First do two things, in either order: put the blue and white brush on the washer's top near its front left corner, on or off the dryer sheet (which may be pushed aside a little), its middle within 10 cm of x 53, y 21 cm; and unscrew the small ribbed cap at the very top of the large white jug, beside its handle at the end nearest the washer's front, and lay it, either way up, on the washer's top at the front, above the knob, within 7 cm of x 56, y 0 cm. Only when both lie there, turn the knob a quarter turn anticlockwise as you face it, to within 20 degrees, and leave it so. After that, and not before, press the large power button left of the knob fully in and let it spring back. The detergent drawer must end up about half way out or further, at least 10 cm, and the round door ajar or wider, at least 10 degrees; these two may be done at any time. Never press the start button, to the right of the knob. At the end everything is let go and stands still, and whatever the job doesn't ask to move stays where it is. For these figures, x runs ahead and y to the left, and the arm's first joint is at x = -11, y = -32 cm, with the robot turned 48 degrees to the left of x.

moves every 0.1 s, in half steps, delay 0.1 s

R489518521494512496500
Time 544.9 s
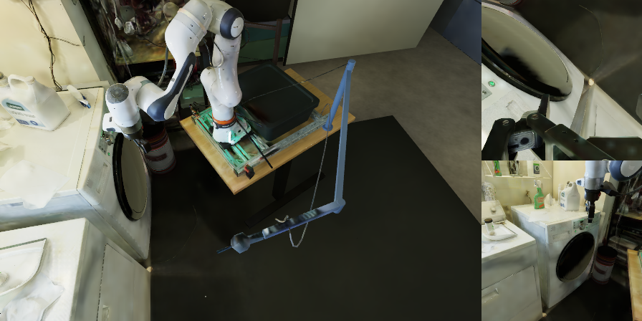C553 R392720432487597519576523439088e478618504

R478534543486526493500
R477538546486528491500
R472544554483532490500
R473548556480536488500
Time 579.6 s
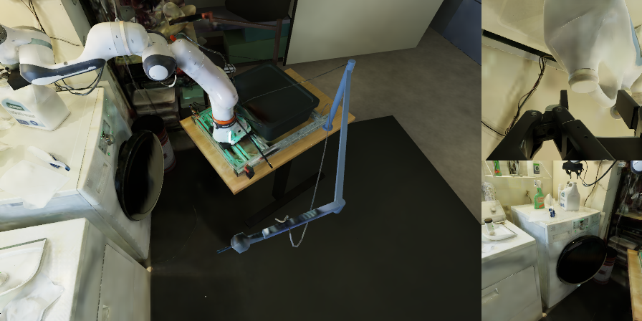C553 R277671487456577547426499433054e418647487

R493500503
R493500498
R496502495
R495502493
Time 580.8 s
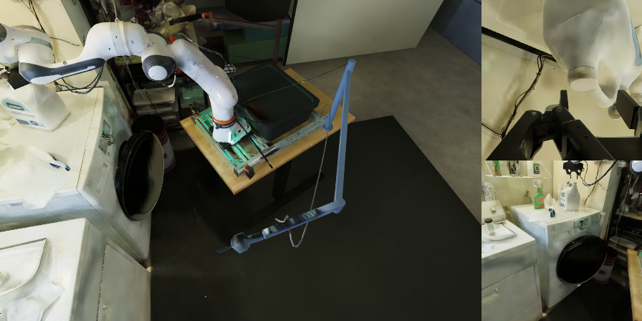C553 R275671488456577546427500432054e417648488

R491526514
R488534520
R490534519
R496530517
R499524513
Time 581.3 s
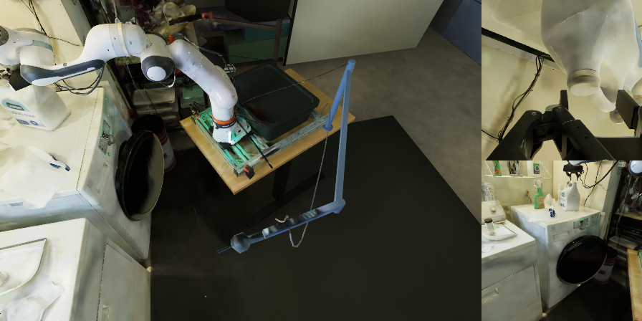C553 R273674490456577546427499431054e416649488

R500522511
R500520511
R500520511
R500522511
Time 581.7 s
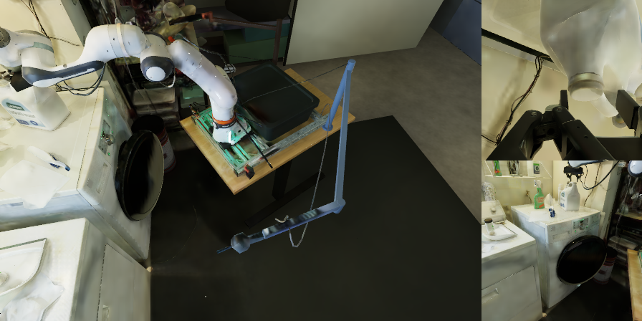C553 R272677491456577546427499431054e415650489

R503518507
R504514505
R507508502
R507506502
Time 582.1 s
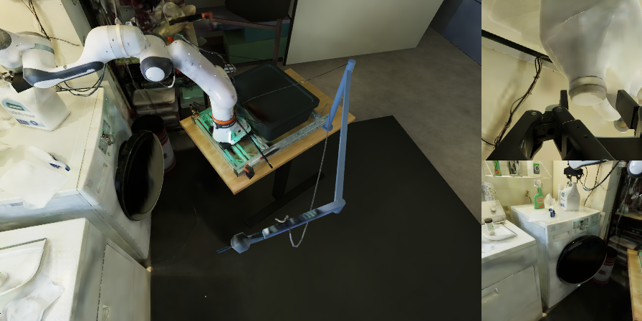C553 R271679493456577546427500431054e415650489

R507506502
R507506502
R507504502
R509502501
R509498501
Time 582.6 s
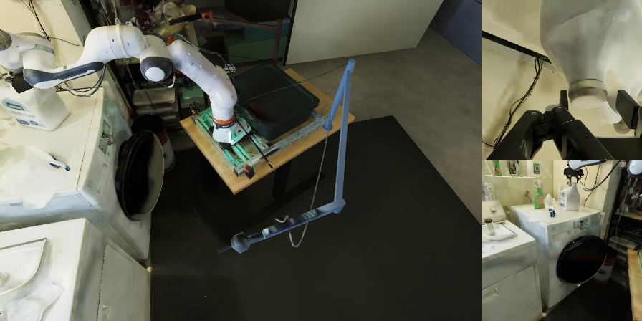C553 R271680493456577546428500431054e415650489

R509496501
R507494502
R506496500
R504498500
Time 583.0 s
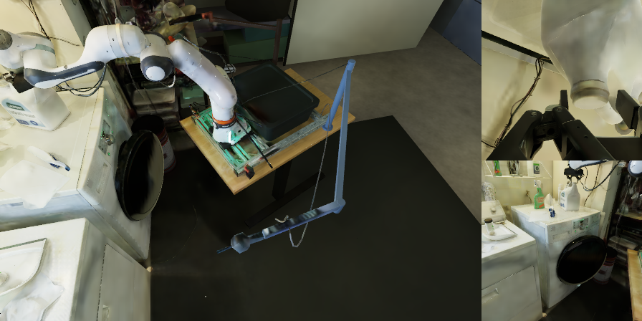C553 R271679493456577546428500431054e415649489

hold
hold
hold
hold
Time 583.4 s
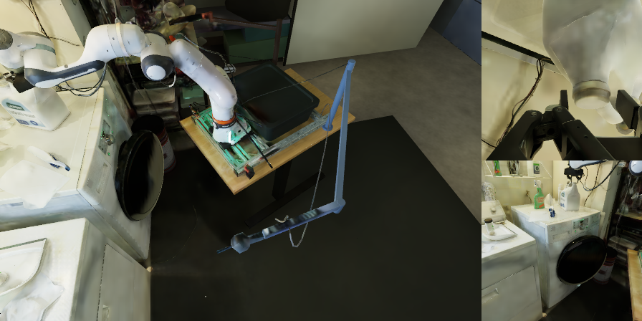C553 R272679493456577546427500431054e416649489

hold
R498500501501500502460
R497500499501500502460
R500500500500500500460
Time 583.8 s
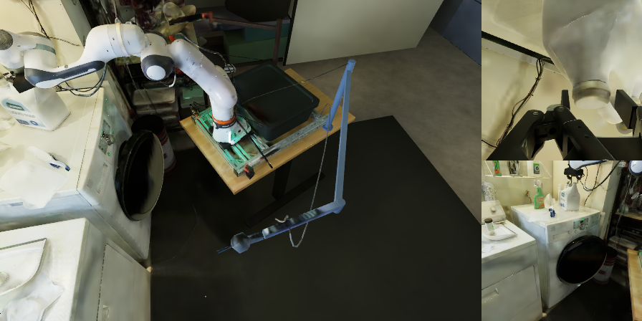C553 R272679493456577546427499432047e416649489

R500498500502500499460
R500498500502500499461
R500498500502500499461
R500498500502500499461
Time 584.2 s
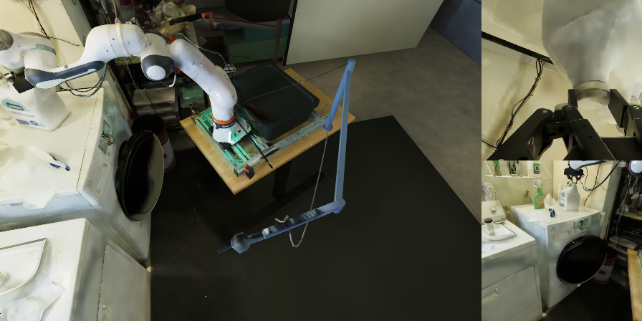C553 R272680493456577546427499432039e416649489

hold
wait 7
R500498500500486500490
R500498500500470500490
R500498500500454500490
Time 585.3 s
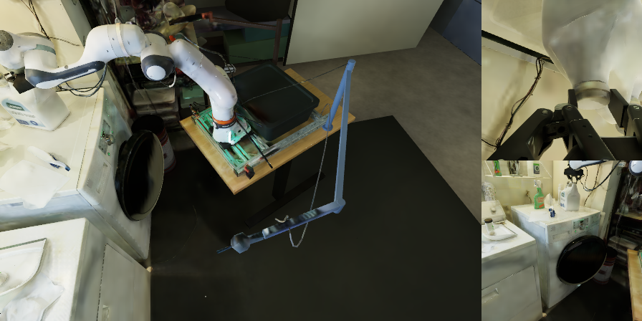C553 R271679492455576546429500430039e417648490

R505500502498446501490
R505500502496442501490
R507500502494438502490
R510500498494438500490
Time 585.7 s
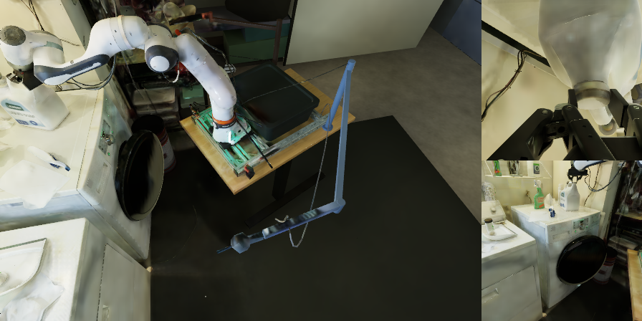C553 R270679493448576538443502418039e421642493

R510500498494438502490
R510500498494440502490
R510500498495442504490
R510500498495442504490
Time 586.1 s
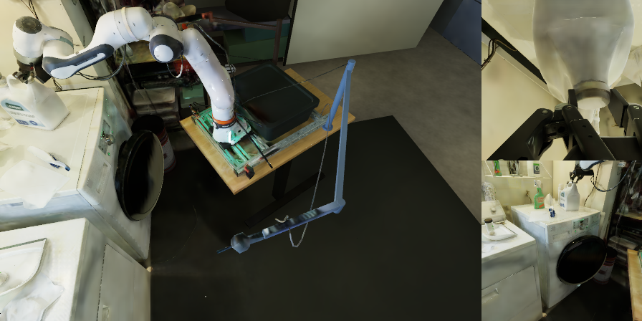C553 R270679493440578519473502404039e427636499

R512500497495444504490
R510500498495444504490
R512500497495444504490
R512498497495446504490
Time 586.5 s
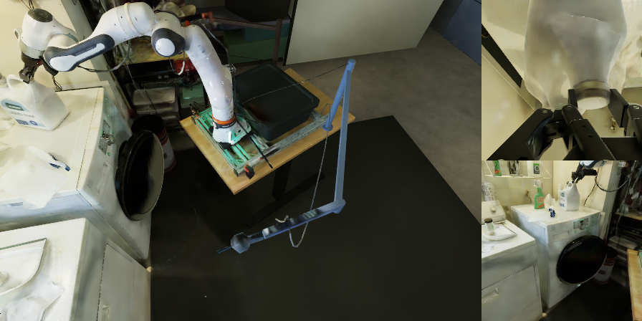C553 R270679493437578500501501400039e429634504

R510498498497446503490
R509498496497448503490
R509498494497446503490
R506498493494446502490
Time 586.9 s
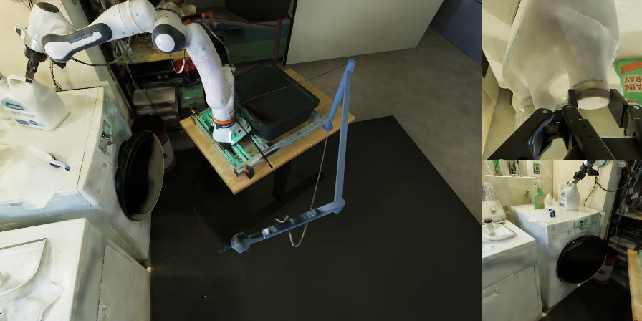C553 R271679493439578485525501403039e429634508

R504498494494446500490
R502494495493462498490
R500492494493478498490
R498482494494488500490
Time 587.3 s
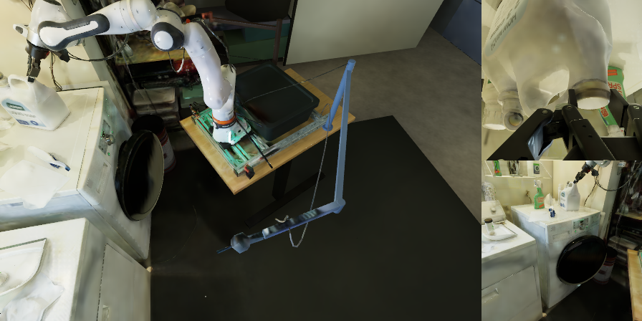C553 R272679493444577470549502413039e428635513

R498472494494494500490
R498474494494496500490
R497480497494498500490
R495490504494500500490
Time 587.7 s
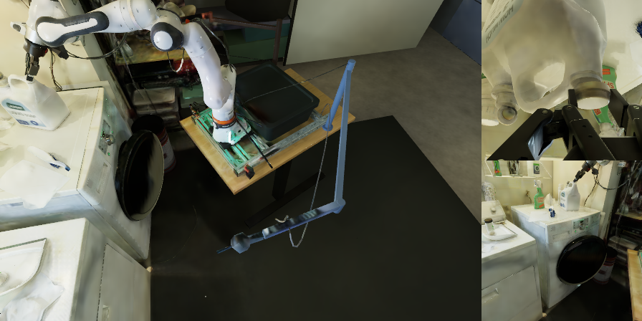C553 R272677492446578468553502415039e427636513

R494494507494502500490
R495496509494502500490
R493496509494502500490
R494496507494502500490
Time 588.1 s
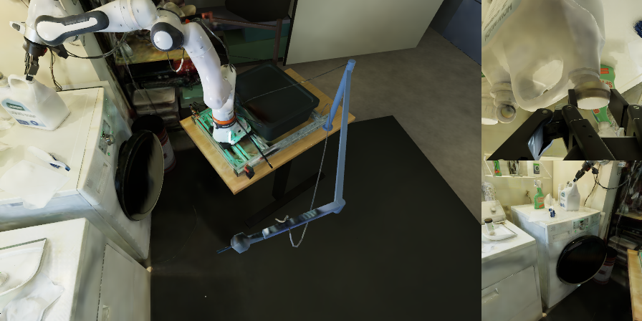C553 R272676492446578467553501415039e427636513

R493496505
R496498500
hold
hold
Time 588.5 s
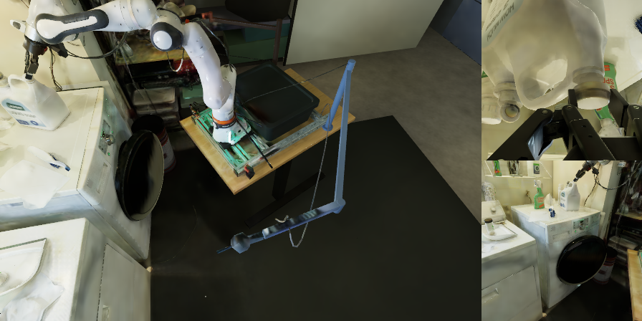C553 R272675493446577466553499415039e426636514

hold
hold
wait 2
R523494482501502502490
R546488465501506502490
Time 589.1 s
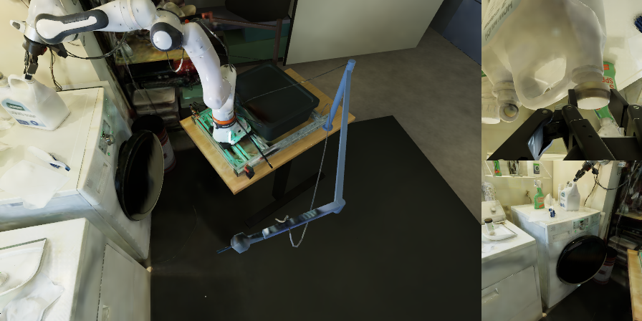C553 R272675492446577465553499415039e426636514

R557484458503508501490
R574496453503518501490
R586510451503530501490
R595526452504536500490
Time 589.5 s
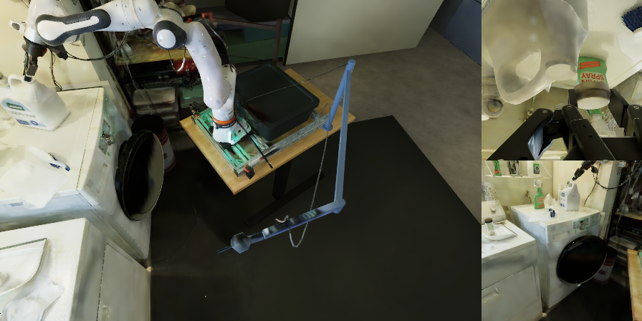C553 R276673485445576465551498414039e431633511

R581528472506530500490
R578546484506532500490
R571560495507536502490
R568570497507538502490
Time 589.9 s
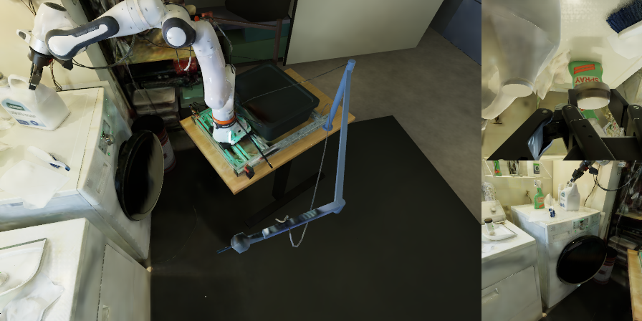C553 R284677476442577472540497409039e439627507

R561582495505538502490
R555586498503538503490
R547576505504532505490
R542578507504530505490
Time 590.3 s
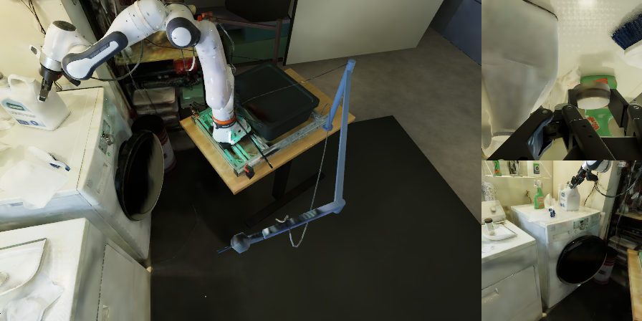C553 R290690473440578483525498403039e443626504

R535580508502530506490
R533586506500530506490
R527562502500522504490
R523568497498520505490
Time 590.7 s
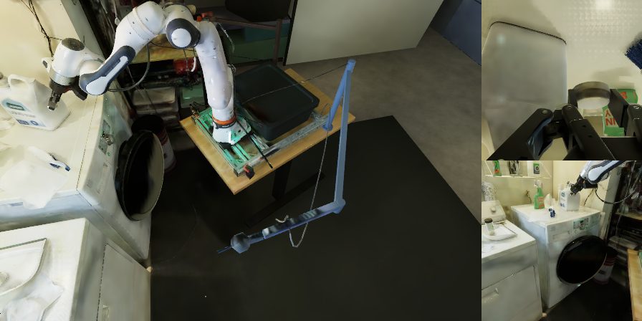C553 R293702474438578493511500401039e442626503

R518572497498520505490
R519586495498524505490
R516570492498518505490
R516572487496518506490
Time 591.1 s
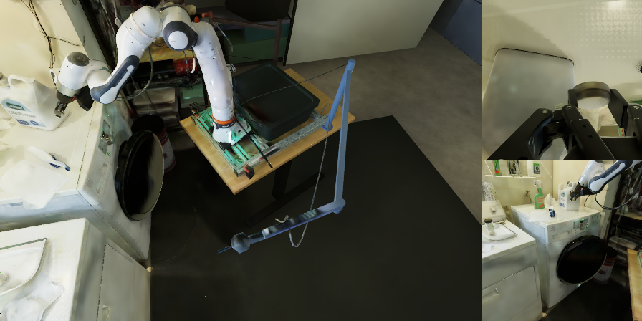C553 R294713475438578501500501400039e440628502

R516574487496518506490
R517582489496520506490
R516566487495516504490
R515560488495510504490
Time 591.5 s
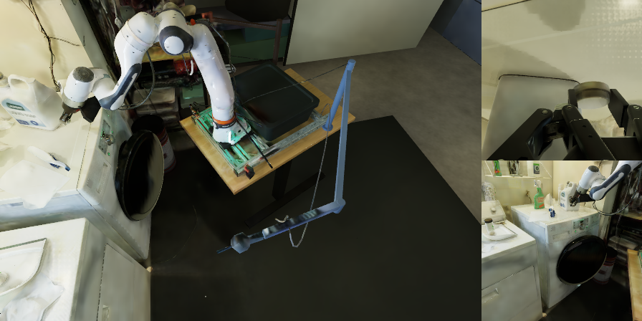C553 R295723474437578508490502400039e436630500

R511550489495506504490
R509544490495504504490
R506540489495502504490
R506534487495500504490
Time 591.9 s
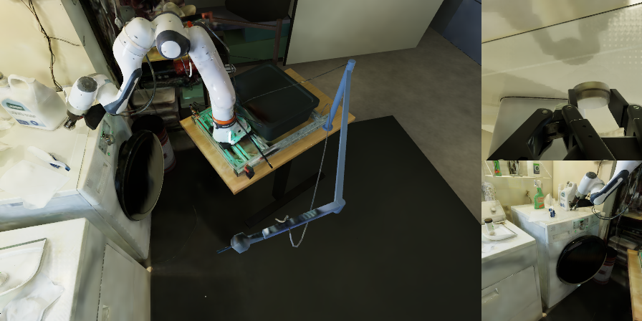C553 R297732474438578511484502401039e433632497

R504528488495500504490
R504524488495498504490
R504516488495498504490
R504514488495498504490
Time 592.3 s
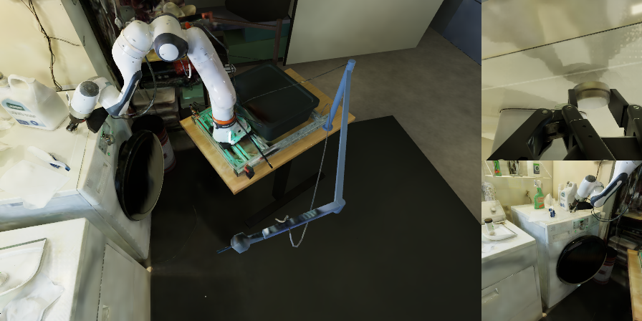C553 R297737474438578512483502401039e431633496

R504516488495498504490
R505518485497498503490
R505516485497496503490
R505510485495496504490
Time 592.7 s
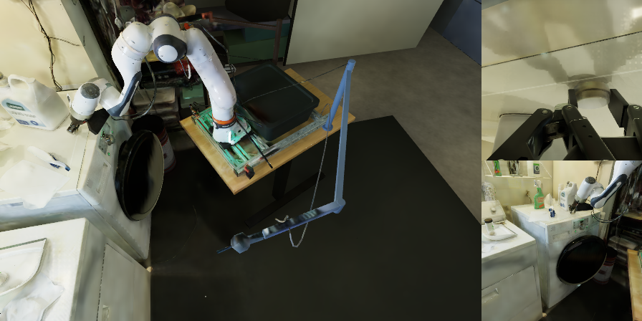C553 R297739474438578512482502402039e430634496

R504504488495496504490
R504502490495496504490
R506500489495498504490
R506502487495498504490
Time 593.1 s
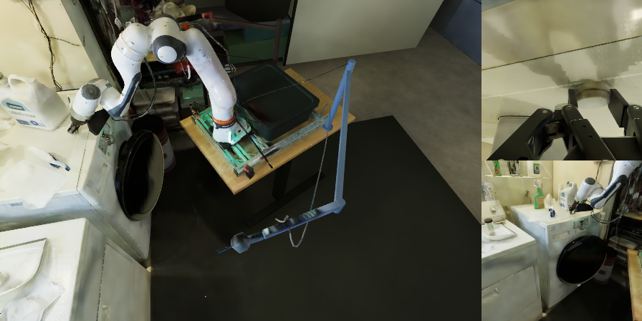C553 R296740474438577512483501402039e430635495

R506502489
R508504493
R507502497
R507502502
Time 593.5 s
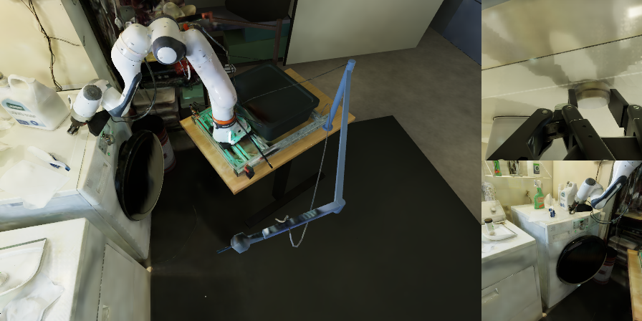C553 R296740472436576510484500401039e429635495

R508502503
R508500503
R505500502
R504498500
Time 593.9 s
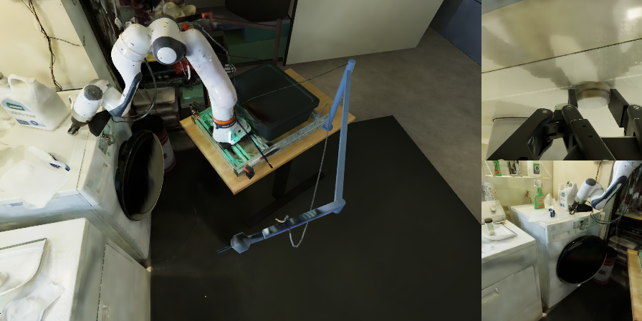C553 R297740473436576510484499401039e429635495

R504498500
R504498500
R504498500
R504498500
R504498500
R504498500
R503498501
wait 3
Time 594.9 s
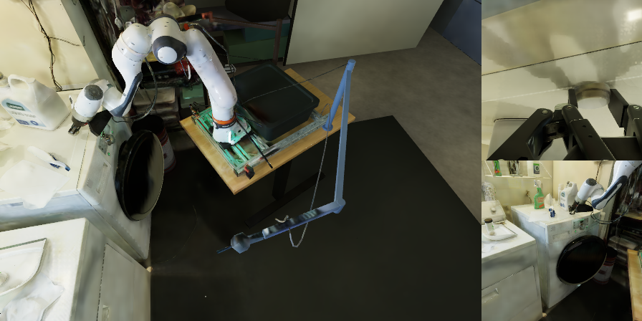C553 R297740473436577510484499401039e430635495

hold
R498498501502500499515
R498498501502500499515
R498498501502500499515
R498500501502500499510
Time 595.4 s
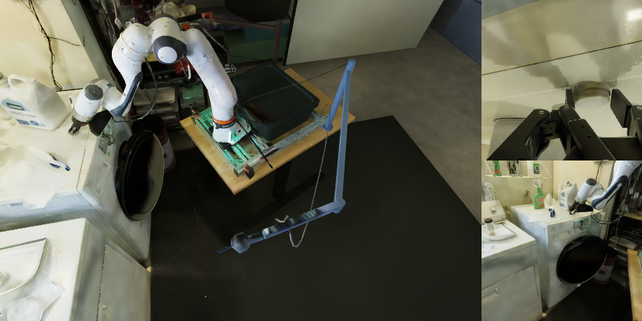C553 R297740473436576510484499401048e430634495

hold
hold
hold
hold
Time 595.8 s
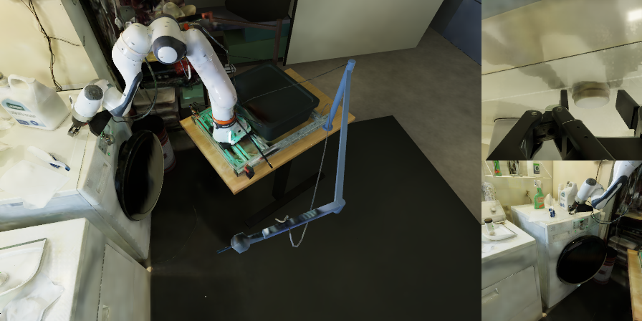C553 R298740473437577510484500401054e430634495

hold
hold
hold
hold
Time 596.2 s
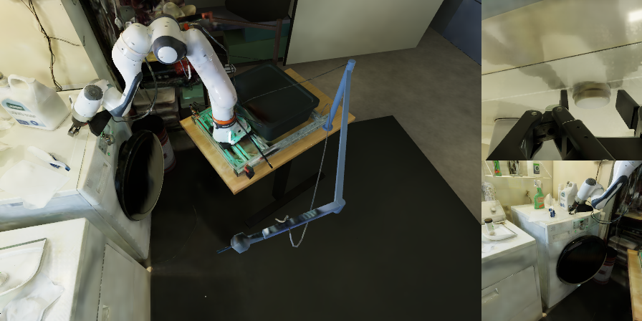C553 R298740473437577510484500401054e431634495

R519468499512500502500
R540436499525500503500
R558430501538494504500
R573436505545488504500
R580456518546484501500
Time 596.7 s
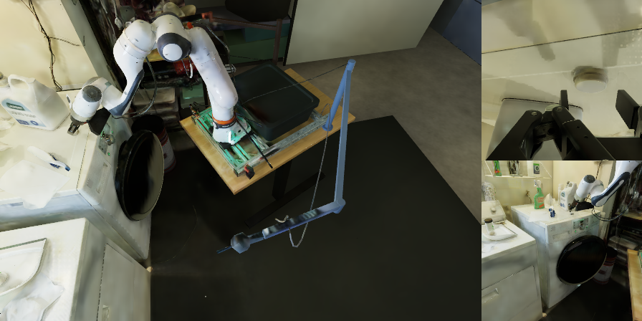C553 R301733472436574520485513402054e435631494

R581474530548482501500
R580484535547480499506
R580486535549478498506
R580486533549478498507
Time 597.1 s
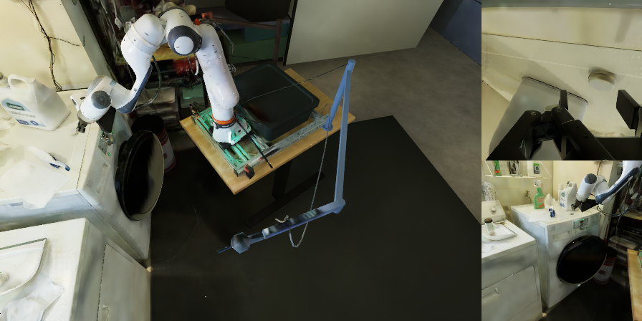C553 R310728475433568532493537407057e444626495

R579484531549478500500
R578484527549476500500
R576486524549476498500
R573490523547476499505
